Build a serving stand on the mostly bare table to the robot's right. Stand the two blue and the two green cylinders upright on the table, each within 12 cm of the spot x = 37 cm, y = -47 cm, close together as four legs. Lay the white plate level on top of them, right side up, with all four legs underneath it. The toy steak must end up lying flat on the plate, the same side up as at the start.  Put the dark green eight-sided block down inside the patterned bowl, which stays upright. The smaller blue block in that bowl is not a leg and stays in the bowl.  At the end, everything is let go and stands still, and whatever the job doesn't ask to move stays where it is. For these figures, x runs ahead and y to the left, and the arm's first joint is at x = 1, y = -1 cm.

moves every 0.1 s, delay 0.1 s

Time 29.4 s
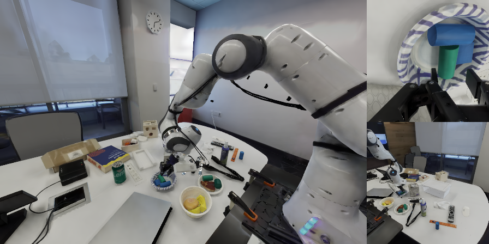C520 R475638401454588511421466449043e537488354

R488523503
R489521503
R489518504
R490517504
R491517505
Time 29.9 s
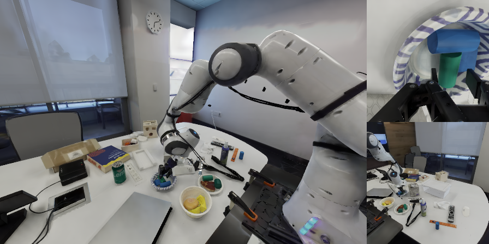C520 R473643400454588510422466448043e535492354

R492515505
R493514504
R493512504
R494511504
R494510504
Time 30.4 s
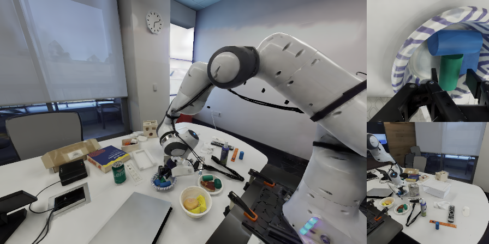C520 R473644400454588510422466448043e535494354

R494510504
R495510503501500499460
R496508501500500499460
R498505501500501500460
R500501502500501500469
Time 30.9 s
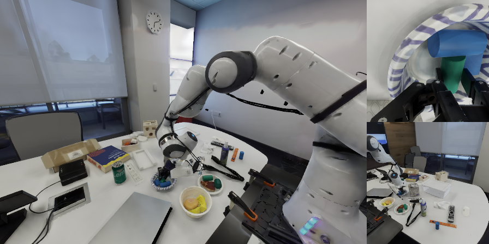C520 R471646401454588511422466447030e533497354

R501501501500501499472
R502501500499501499472
R502501500499501499472
R502501500
R502501500
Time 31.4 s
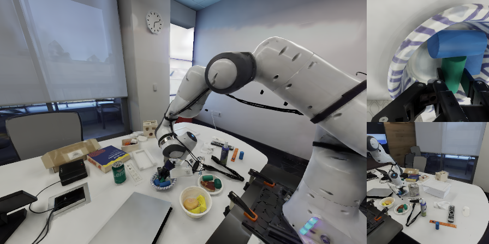C520 R471647401454588511422466448028e533497353

R502500500
R502500500
R502500499
R502500499
hold
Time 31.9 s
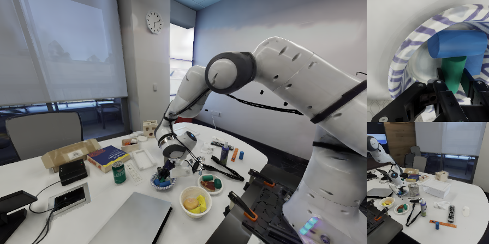C520 R471647401455589511421467448028e533497353

hold
hold
hold
hold
hold
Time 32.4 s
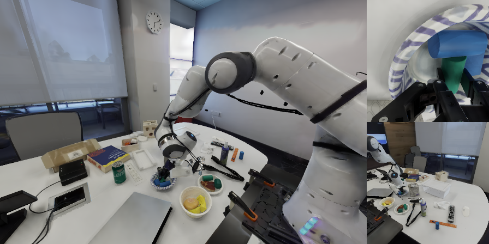C520 R471647401455589511421467448028e534497354

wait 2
R501477500
R502453500
R516439499495504503490
R530429497490509507490
R543436495486512509490
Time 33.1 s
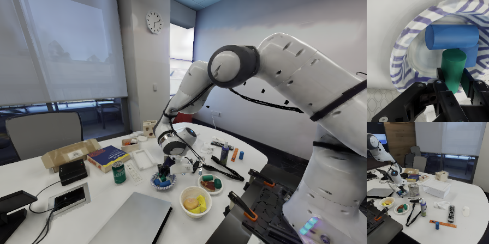C520 R472640403456589511420467450028e536492355

R550446492484513510490
R545458488485512510490
R544464485485511510490
R541466483484512510490
R536467484485511510490
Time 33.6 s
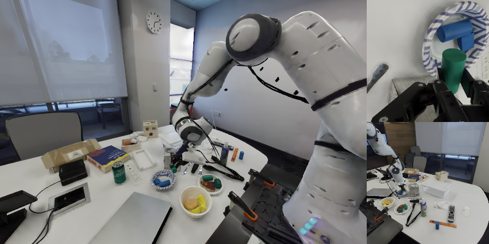C520 R489628405451587506416455470028e550476360

R537465487485511510490
R538464490485512511490
R536465491486511510490
R538465493486512511490
R539465494485513511490
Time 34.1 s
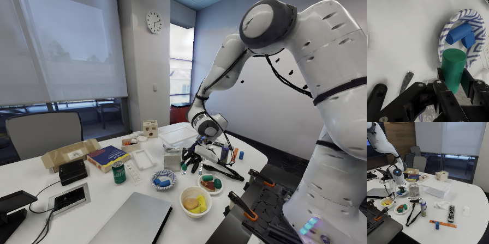C520 R504622404446584499417446490028e561467362

R537467495486512511490
R539467497486513511490
R539467499486513511490
R537468499486513510490
R537468501486513510490
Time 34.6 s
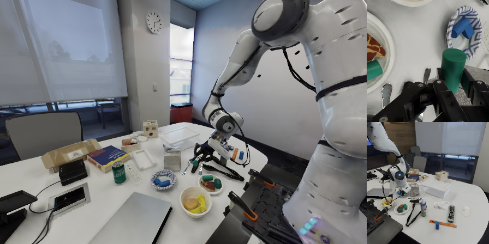C520 R521617406439579495421440512028e572462364

R537468502486514511490
R535469503486513511490
R537469505486513511490
R537469506486513511490
R536470507486514511490
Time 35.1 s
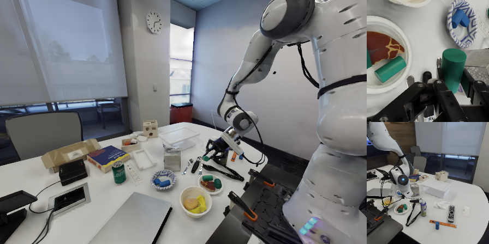C520 R537612410433573493429438533028e581459365

R536470507486514511490
R536470507486514511490
R534470507486513511490
R534469509486514511490
R535469511486514511490
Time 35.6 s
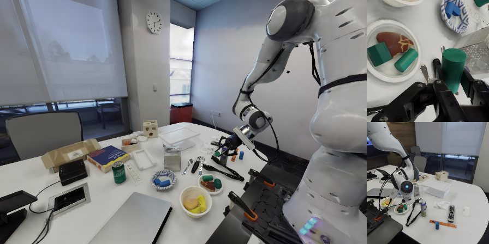C520 R554608414426567493440440554028e590458367

R533470513487513511490
R534472515487514511490
R535475517487514511490
R533479516487513511490
R534485518486513511490
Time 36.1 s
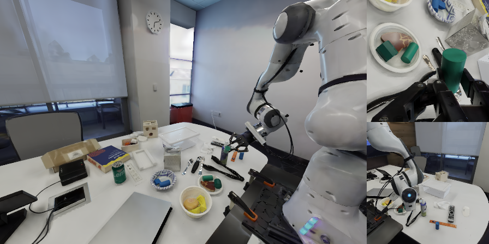C520 R570602419420560496455445571028e598458369

R535490519485513511490
R532493519486512511490
R532497521486512511490
R533500523485512511490
R530501522486511511490
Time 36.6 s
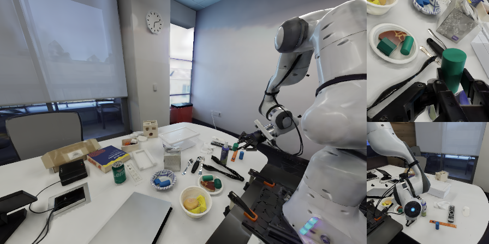C520 R585602425416554501473455585028e605463375

R531505524486511511490
R531509525486512511490
R530510526487511511490
R529514528487512511490
R528516530488512511490
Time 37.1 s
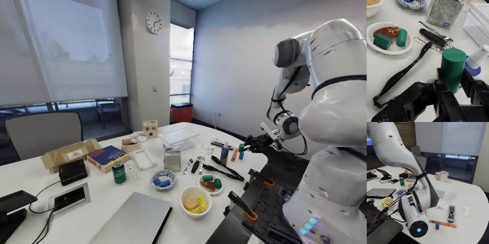C520 R598609431412548505489469594028e612474383

R527518532488513511490
R518511528492510510490
R517512529492510510490
R518513531491511510490
R522515535490512510490
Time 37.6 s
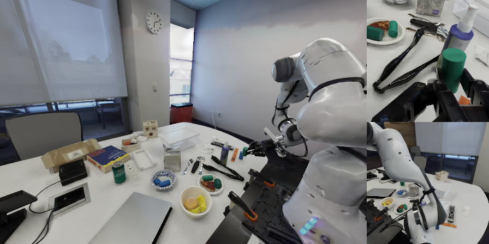C520 R608619437411544510502482598028e620487390

R518509530493510510490
R518512530493510510490
R519515530492511510490
R520518532492511510490
R510522529494509509490
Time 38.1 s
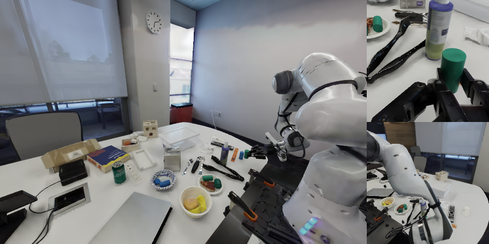C520 R616629444410541516515494599028e626499393

R501523524497506508490
R493521520499504507490
R492511518500503506490
R493507517500502505490
R496503516501502505490
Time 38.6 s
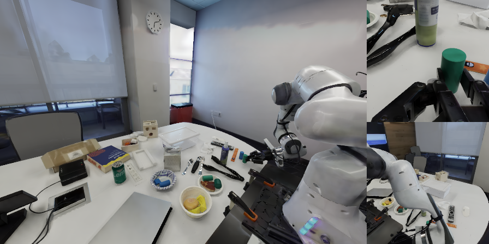C520 R617641447410538519520500598028e629512395

R498501516501502504490
R499500514501503504490
R500500513501503504490
R501498513501503504490
R501497513501503503490
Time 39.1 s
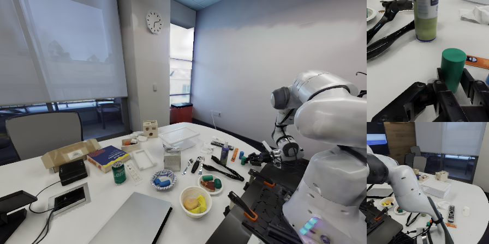C520 R616645448409537518520500598028e630517395

R501498513501503503490
R501501512501502503490
R501503512501502502490
R501503511501502502490
R501503510
